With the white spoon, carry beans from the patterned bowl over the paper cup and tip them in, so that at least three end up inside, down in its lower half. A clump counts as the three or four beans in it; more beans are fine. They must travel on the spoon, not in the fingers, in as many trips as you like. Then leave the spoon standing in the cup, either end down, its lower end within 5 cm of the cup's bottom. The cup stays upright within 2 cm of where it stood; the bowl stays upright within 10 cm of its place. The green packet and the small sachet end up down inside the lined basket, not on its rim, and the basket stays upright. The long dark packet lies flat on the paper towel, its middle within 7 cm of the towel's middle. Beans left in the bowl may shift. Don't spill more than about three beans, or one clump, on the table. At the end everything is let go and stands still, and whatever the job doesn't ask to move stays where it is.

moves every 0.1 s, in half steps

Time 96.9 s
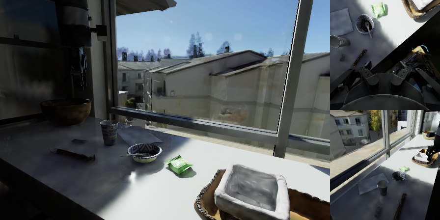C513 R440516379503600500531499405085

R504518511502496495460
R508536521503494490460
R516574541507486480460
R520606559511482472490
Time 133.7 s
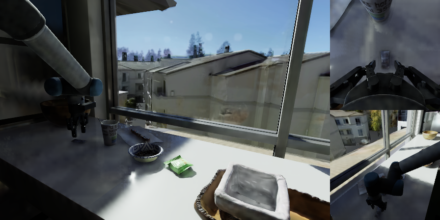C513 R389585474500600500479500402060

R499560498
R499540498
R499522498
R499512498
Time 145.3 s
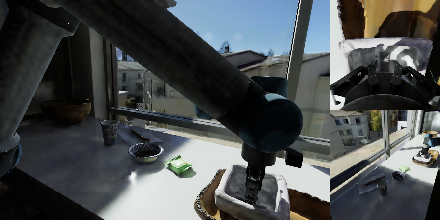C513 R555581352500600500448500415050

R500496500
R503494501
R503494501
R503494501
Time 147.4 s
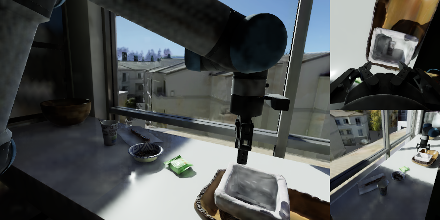C513 R547555364500600500473500404085

R411516632500412500500
R410522635500410500500
R410524635500410500500
R408526635500410500500
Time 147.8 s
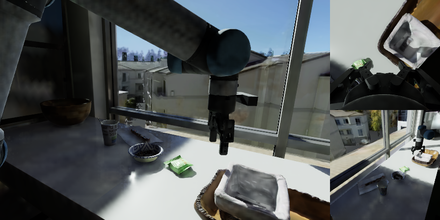C513 R537557380500600500510500400085

R408526635500410500500
R409530637500412500500
R407534638500412500500
R409554637500424500500
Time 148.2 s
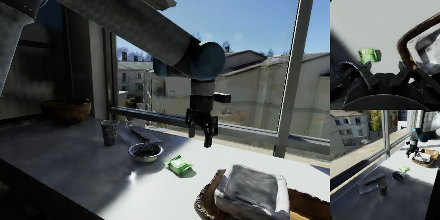C513 R527560397500600500545500411085

R408574635498436501500
R422578615498456501500
R435578593498472501500
R455560562498484501500
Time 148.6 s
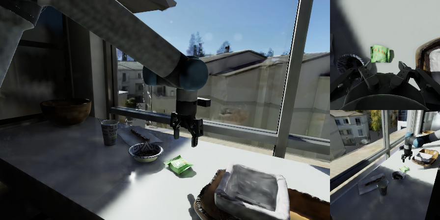C513 R517568411500600500563500422085

R471542537498492501500
R483528517
R490518508
R493512503
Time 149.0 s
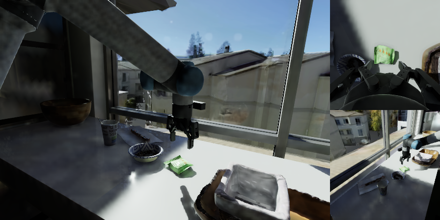C513 R515571415501600500565500424085

R496510500
R496508500
R497506499
R499504498
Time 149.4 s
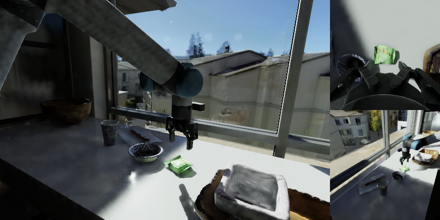C513 R514572415500600499565499424085

hold
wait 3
R503522501502502499500
R504548505502506499500
R505584507502508499500
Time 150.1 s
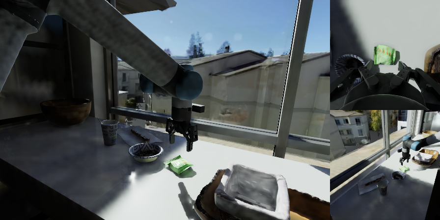C513 R514575415500600500564499424085

R505612509500510500500
R505610507501510502500
R502598506501506502500
R500570504
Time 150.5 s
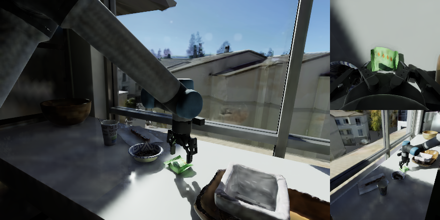C513 R515587416500600500562500421085

R499544503
R499524503500502500460
R499512503500502500460
R498506501500500500460
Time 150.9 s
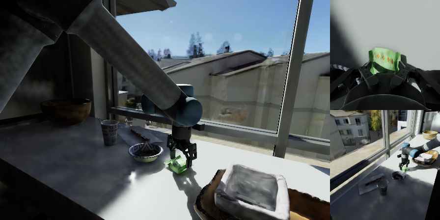C513 R515591416500600500561500421076

R498502501
R500500500500500500460
R500498500500500500460
R499496498500500500460
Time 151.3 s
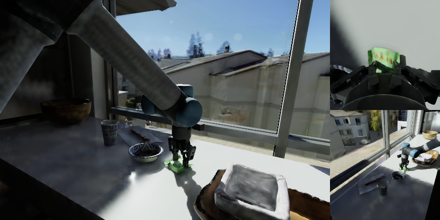C513 R515592416500600500561500421046

R499490496500500500460
R499490496500500500460
R499490496500500500460
R499492498
R501492497
R502492499
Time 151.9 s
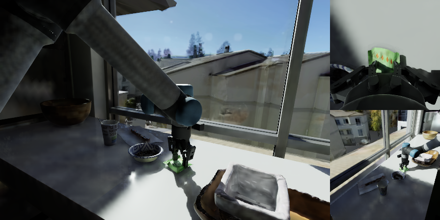C513 R515591416500600500561500421046

R502494499
R502480499
R502466499
R503442501
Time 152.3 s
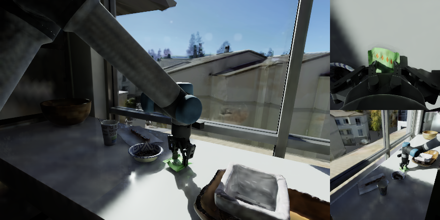C513 R515589416500600500561500421046

R503422501
R503420501
R503424503
R503444503
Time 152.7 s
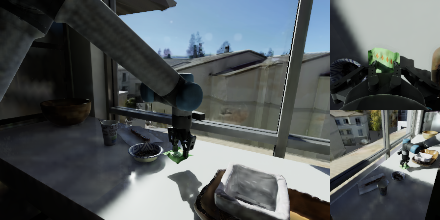C513 R515580416500600500561500421046

R503464503
R505480502
R503490503
R503496503
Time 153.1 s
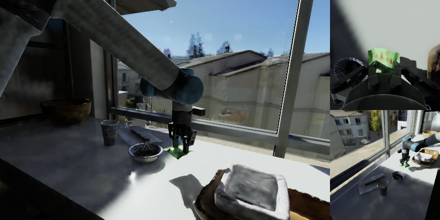C513 R515577416500600500561500421046

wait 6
R499504498
R499504498
R497504499
R497504499
R507488485
R515472473
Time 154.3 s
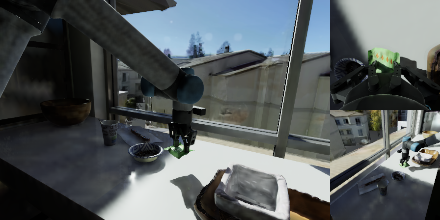C513 R515576416500600500561500421046

R534444442500504500490
R551418419500510500490
R567406394500522500490
R576402379500536500490
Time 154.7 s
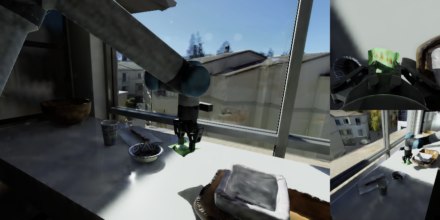C513 R520569407500600500558500418046

R582416371500552500490
R583432368500564500490
R583448368499574498490
R581458369501580497490
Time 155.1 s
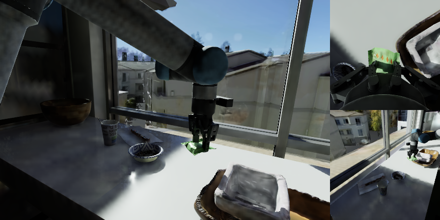C513 R530562392499600499536500407046

R582464371501582497490
R582468371501584497490
R582468371499586498490
R582470371499586498490
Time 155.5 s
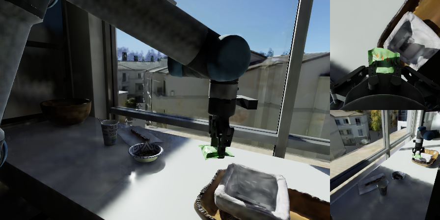C513 R540559376499600500502500400046

R580470372500586500490
R580472372500586500490
R573484381500578500490
R568496391500572500490
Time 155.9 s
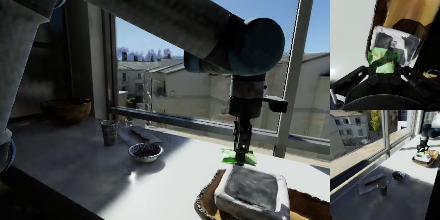C513 R549556361499600500467500405046

R552528416500556500490
R540558436500542500490
R526584460500526500490
R516602475499516498490
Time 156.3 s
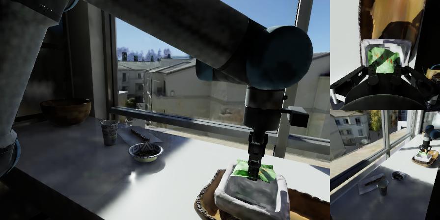C513 R554562353499600500450499414046

R508606486500508500490
R503606492
R500590496
R501578497
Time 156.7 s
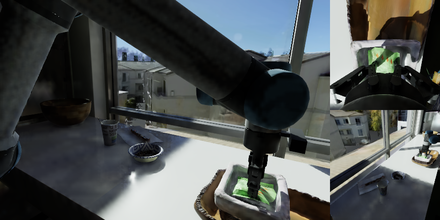C513 R555575352499600500448499415046

R499552498
R499534498
R499518498500500500522
R499508498500500500522
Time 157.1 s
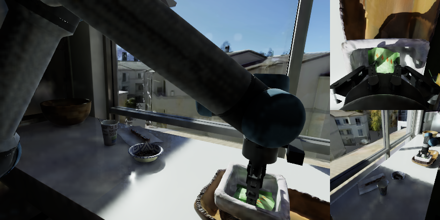C513 R555580352499600500448499415046

R499504498500500500522
R501502497500500500522
R501500497500500500516
hold
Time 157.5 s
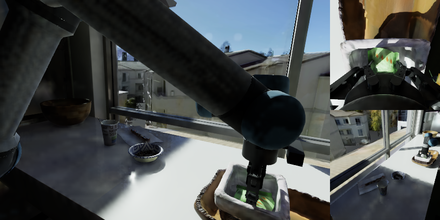C513 R555580352499600500448499415068

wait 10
R501478502
R501458502
R500414500
R500376500
R500350500501500497517
